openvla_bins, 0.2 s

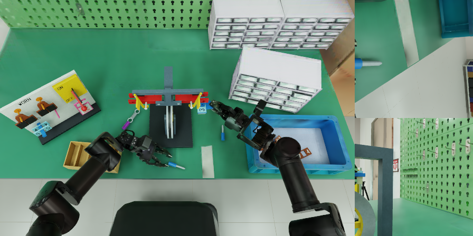R 138 -50 875, -79 -56 26, 0 43 90, 5. L -46 184 972, 83 47 30, -34 85 -40, 35. Camera 990, 0 -43 -90

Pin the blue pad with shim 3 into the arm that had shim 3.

128 128 128 128 128 128 0 134 133 133 128 128 128 83
